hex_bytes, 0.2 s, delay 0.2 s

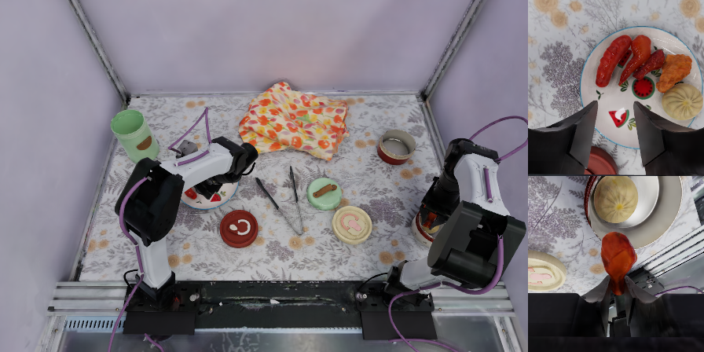R 427 821 351, 13 99 -7, 76 -14 -63, 18. L -199 851 489, -68 65 33, 44 1 90, 47. Camera 937, -1 86 52, 100 2 0

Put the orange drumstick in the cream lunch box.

83185181F7EC7B5812FFF800800800800800800748
